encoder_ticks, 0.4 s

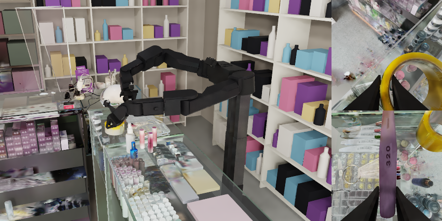R joints 77 158 -56 -54 -88 62 20, 557 -87 102, 0 60 -80, 100 -1 0, 25. L joints 82 -13 -81 29 78 -29 -42, 724 87 72, 49 -49 -72, -71 -71 0, 17. Camera 987 1688 742, -32 -88 -34, -94 34 0
2925,3840,1414,1437,1046,2751,2277,25,2981,1900,1123,2379,2940,1719,1567,17

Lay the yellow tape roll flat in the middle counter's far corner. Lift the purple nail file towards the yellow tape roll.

2919,3858,1442,1448,1048,2755,2268,0,2959,1914,1111,2349,2927,1704,1586,41
